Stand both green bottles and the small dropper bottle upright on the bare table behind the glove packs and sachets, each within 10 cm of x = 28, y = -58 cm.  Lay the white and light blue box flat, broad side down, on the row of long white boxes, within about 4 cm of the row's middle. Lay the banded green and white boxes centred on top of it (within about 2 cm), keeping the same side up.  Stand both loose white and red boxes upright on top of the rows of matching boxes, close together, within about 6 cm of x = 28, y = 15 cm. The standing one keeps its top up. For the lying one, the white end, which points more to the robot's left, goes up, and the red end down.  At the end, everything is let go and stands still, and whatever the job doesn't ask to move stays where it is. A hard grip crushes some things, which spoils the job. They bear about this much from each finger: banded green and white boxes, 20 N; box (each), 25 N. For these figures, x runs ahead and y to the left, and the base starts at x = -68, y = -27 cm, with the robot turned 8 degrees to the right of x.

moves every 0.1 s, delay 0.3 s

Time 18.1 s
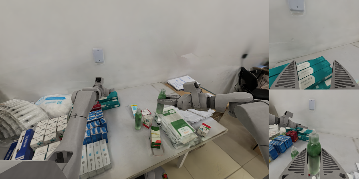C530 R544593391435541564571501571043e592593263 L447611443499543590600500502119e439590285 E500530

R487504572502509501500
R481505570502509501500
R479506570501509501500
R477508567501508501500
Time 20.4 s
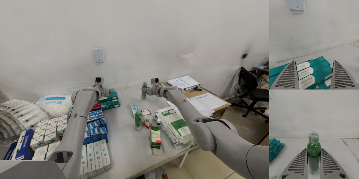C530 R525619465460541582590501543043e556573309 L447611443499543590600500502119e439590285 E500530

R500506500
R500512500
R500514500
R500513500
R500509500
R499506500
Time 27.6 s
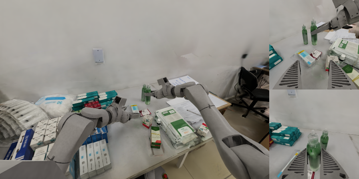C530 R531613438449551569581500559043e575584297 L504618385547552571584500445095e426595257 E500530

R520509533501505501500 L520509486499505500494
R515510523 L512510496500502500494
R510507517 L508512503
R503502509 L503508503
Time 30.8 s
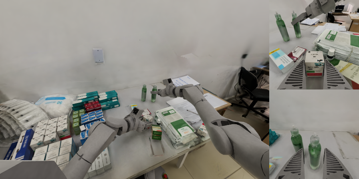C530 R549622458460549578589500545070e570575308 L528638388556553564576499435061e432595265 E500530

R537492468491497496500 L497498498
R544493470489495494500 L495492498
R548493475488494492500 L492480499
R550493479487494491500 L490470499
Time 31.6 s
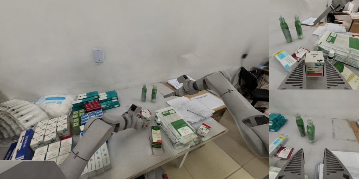C530 R570617435459569560583501555070e592572304 L524633386555555563576500435060e431595265 E500530

R546502466496497495500 L443469498
R542506461497497497500 L442473496
R538508458499497499500e537496462 L440479494500498500500
R537511455e537495456 L438483492500495500500
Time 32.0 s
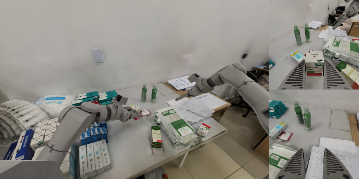C530 R591616423462580547578500562070e605562303 L503617387555554564576499435060e419591263 E500530

R542512453500499498500 L439488489499493500500
R537514452500498500500 L440491488499493500500
R533517450501498501500 L439493487500492500500
R530518449501499501500e521493446 L439495487500490500500
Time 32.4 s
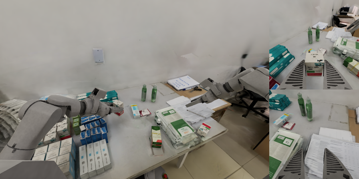C530 R604617407460580545576500565070e618561289 L476608386551554567580500440060e408585255 E500530

R529522448500499501500e517493448 L441496486500489499500
R529523448500498501500 L441497486500489499500e497493467
R524523453500499501519 L441499486500489499500e498492469
R519522457499499501519 L438499487500488500500
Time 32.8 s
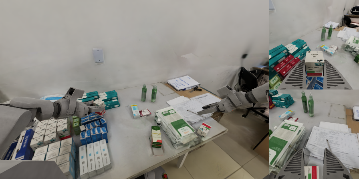C530 R617618391457576548574500567070e627560270 L448605382539554574588500453060e405582242 E500530

R514520464499499502526 L438500487500487499500
R514517470500499502518 L439500488500487499500
R509516479500500502525 L439501488500487499500
R505517486500500501517 L438501488500487500500
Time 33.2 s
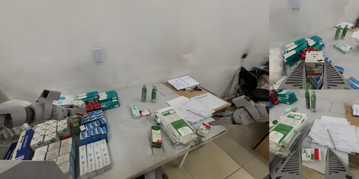C530 R626623375455574549573499568091e629560256 L421604376525554580595500470060e405580231 E500530

R501514496500500500509 L442502489500488500500
R498512501e501497500 L447503491501490500500
R499506504e503495501 L457506493501492500500e499495491
R502500502 L465508494501494500500e498495492
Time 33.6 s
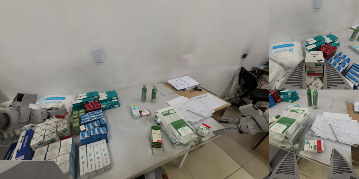C530 R630629369453573549573500569118e628562252 L398604372512555583599499486060e407580226 E500530

L480511497
L490513499
L496508500
hold
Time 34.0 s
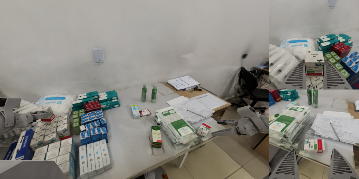C530 R629632369453574549572500569119e629561252 L378608368501554584600499499060e407579222 E500530

L501498501
L501498501
L501498501
L501498500
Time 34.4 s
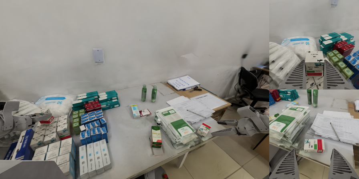C530 R629632369453574549573500569119e629561252 L376611368501554584600499500060e407579221 E500530

hold
hold
hold
hold
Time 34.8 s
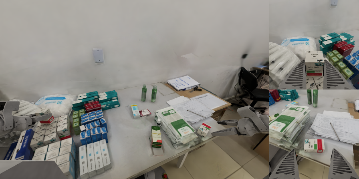C530 R629632369453574549573500569119e629561252 L377611368501554584600499500060e408579221 E500530

L500505500
L500511499
L500515499
L499515498
L498511499
L498508499
L499504499
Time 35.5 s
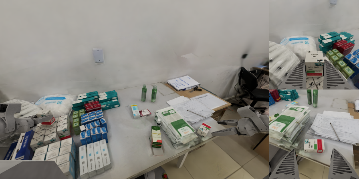C530 R629632369453574549573500569119e629561252 L377614368501554584600499499060e409579220 E500530

L499503499
L499503499499499500521
L499503499499499500521
L500496499499500500513
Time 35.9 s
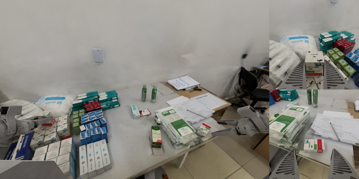C530 R629632369453574549573500569119e629561252 L377616368501553585600499499060e409580220 E500530

L500489500
L500476501
L502467501
L509465502501502500500
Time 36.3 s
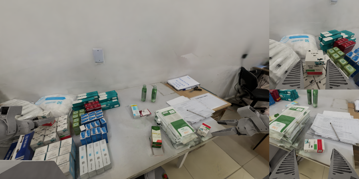C530 R629632369453574549573500569119e629561252 L377616367501554584600499500079e409579220 E500530

L515466503501503500500
L529475504501507499500
L541484504500510499500
L554494505500513500500
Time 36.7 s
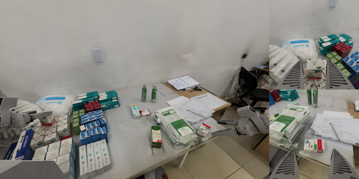C530 R629632369453574549573500569119e629561252 L378604367501554584600500499079e406578222 E500530

L563500505500515500500
L568504505501516499500
L568506505501516499500e493494501
L569509505501516499500e491493504
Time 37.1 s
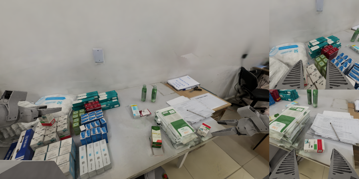C530 R629632369453574549573500569119e629561252 L395599370514554583599500484079e403576224 E500530

L566510505500515500500
L567510504500515500500
L567507505501515500500
L566507506502515500495
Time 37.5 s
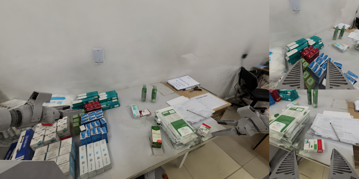C530 R629632369453574549573500569119e629561252 L423603372533553578593499462079e401575225 E500530

L564508507502514501495
L562509507501513501494
L562507507501513500494
L561507507501513500494
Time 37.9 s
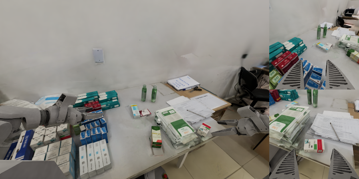C530 R629632369453574549573500569119e629561252 L453608373550553569582498442076e399575233 E500530

L561507508502513501494
L561507509502512501494
L561506509502512501494
L561506510502511500494
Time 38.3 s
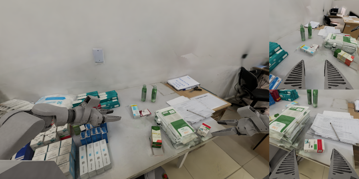C530 R629632369453574549573500569119e629561252 L481614374563553557568497427066e399577247 E500530

L561505511502511500494
L558505510501511500494
L553504511501510500494
L544505511502507500494
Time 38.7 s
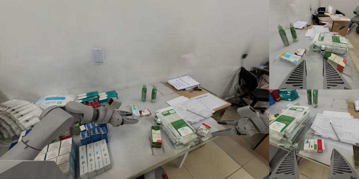C530 R629632369453574549573500569119e629561252 L508620374572553545554498416056e403579264 E500530

L537505510502505500494
L525508509501503500495
L514509510
L506505506
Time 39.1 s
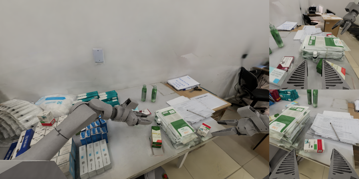C530 R629632369453574549573500569119e629561252 L529624376577553535542499409047e411581279 E500530

L502501503
L500500502
L499500502
L499500502
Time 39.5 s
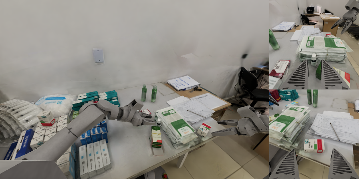C530 R629632369453574549573500569119e629561252 L535627378578553534541499409043e415582283 E500530

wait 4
L506506503
L513512505
L520515508
L523516511
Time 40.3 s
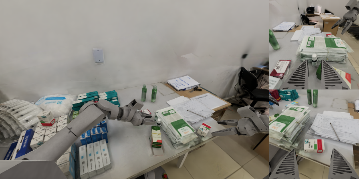C530 R629632369453574549573500569119e629561252 L535628379578553534541499409043e416582283 E500530

L522513511500500499495
L520509510500500499495
L515506507500500499494
L511504505500500500494
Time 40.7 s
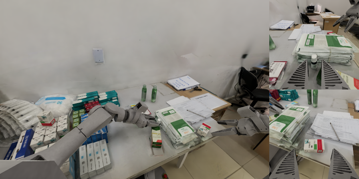C530 R629632369453574549573500569119e629561252 L541634381577553534541499409043e421583286 E500530

L506502503500500500494
L503500502500500500494
L501500501500500500494
L500499500500500500494
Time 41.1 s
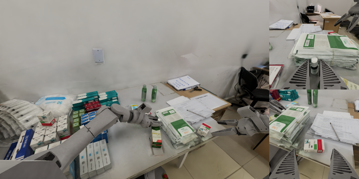C530 R629632369453574549573500569119e629561252 L547638384578553534541499409032e426584290 E500530

L500499500500500500494
L500499500500500500494
L500494499500500500494
L499489499500500500495
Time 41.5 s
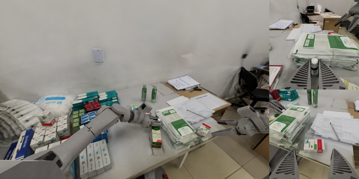C530 R629632369453574549573500569119e629561252 L548638385578553534541499409023e427583290 E500530

L497479500500500499495
L496472499500500499507
L496462498
L496456497
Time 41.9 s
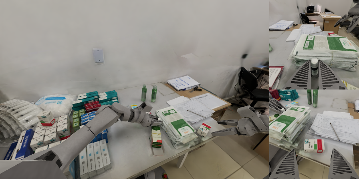C530 R629632369453574549573500569119e629561252 L548635385578553534541500409022e427583290 E500530

L493460505500498500500
L490467512500497500500
L485480523499495500500
L483489530499493499500
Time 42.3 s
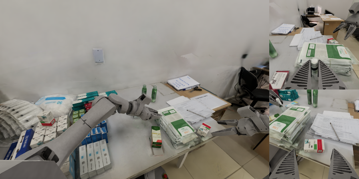C530 R629632369453574549573500569119e629561252 L545620385577553535541500409022e424581292 E500530

L480501541499491499500
L478509548499490499500
L481511557500488499500
L485511563501487500500
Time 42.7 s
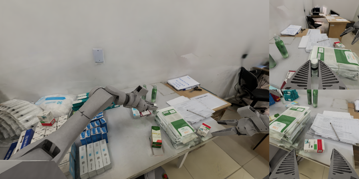C530 R629632369453574549573500569119e629561252 L539614396574553542549500413022e425579295 E500530

L494510563500486500500
L500508564500486499500
L505507556500488499500
L506507550501490499500
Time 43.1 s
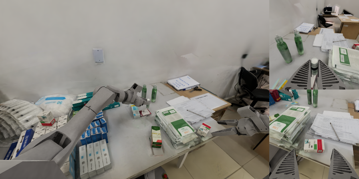C530 R629632369453574549573500569119e629561252 L530620419565553554564500423022e431577301 E500530

L506510538501493499500
L505513529500495499500
L503514518
L502512510
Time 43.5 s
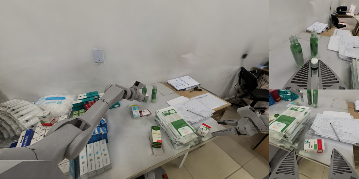C530 R629632369453574549573500569119e629561252 L531625441556553564576499435022e443571311 E500530

L501507504
hold
hold
hold
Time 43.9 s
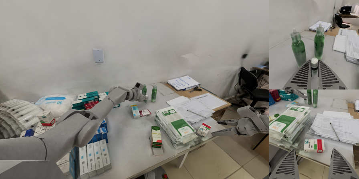C530 R629632369453574549573500569119e629561252 L531631447554553566578499437022e449565316 E500530

hold
R497507503 L500505500
R494514507 L500511500
R491519512501501500495 L500514499
R489519517501501500495 L501513499
R489517516501500500494 L501509500
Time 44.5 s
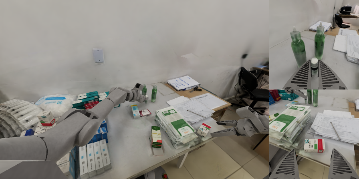C530 R628634369453574548573501569119e628562252 L531633448554553566578499437022e450564316 E500530

R491511517502500500494 L501505500
R493507512501500500494
R495505509501500501494
R498503506501500500494 L501500499500500500521
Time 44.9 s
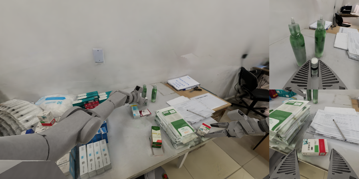C530 R624642373454574548573501568113e626566256 L531637447554553566578499437022e451563317 E500530

R498501503501500500495e502497501 L501500499500500500521
R498501501500500500495e503496500 L501500499500500500513
L500502499
L498499498
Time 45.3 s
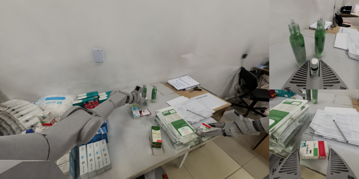C530 R622645376454574549573500568101e624568258 L531637448554553566578499437029e451563317 E500530

R500500501 L497495496
L494491494
L491489492
R500500500500500500495 L488484489
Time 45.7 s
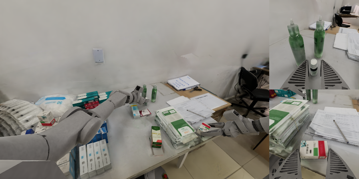C530 R622645377454574549573500568096e625567258 L532636447554552566578499437041e451564316 E500530

R500500500500500500495 L487481487
R500494500500500500494 L485476484
R500489501500500500495 L483473481500501500500
R500479502500500500495 L482468477499503501500
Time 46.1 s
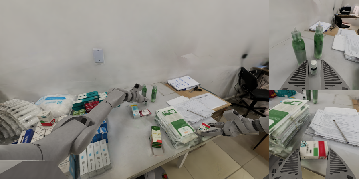C530 R622645377454574549573500568095e625567258 L529630444554552566578499437041e445570312 E500530

R499472503500500500507 L482465475498505501500
R494464503500500502500 L483462475498508501500
R489460502500501504500 L483462475497511502500
R476461502500503509500 L483461475498513503500
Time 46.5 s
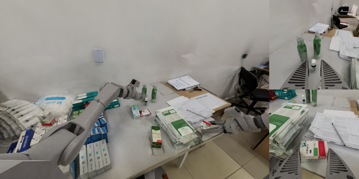C530 R622639378454573550573500568094e627564258 L523618436555553564576500435041e437573307 E500530

R463466500499505515500 L484461475498514503500
R454471500499506519500 L481467471499514502500
R450473500499507522500 L479471469500513502500
R447476500497506523500 L478480464500513501500
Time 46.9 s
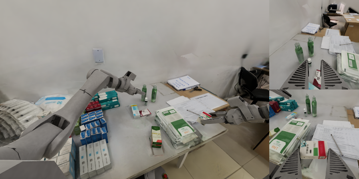C530 R615621381448567553575507565094e629561256 L518604424563558551564499423041e425567308 E500530

R446478501496505524500 L477484461501513500500
R446477503496504524500e480528504 L475491459501511498500
R446479503495504524500e476531506 L476498457501511497500
R443481504493503525500 L479504457501510498500
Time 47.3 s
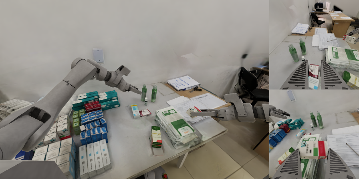C530 R595610381434551556575533558094e625567254 L511594410571559538547499412041e413559306 E500530

R442486503492502525500 L480505460501508498500e472494470
R443490503490502524500 L484506464500507497507e475491473
R442494502489501523500 L483506472500506498507
R441499502487501521500 L488506475500506498520
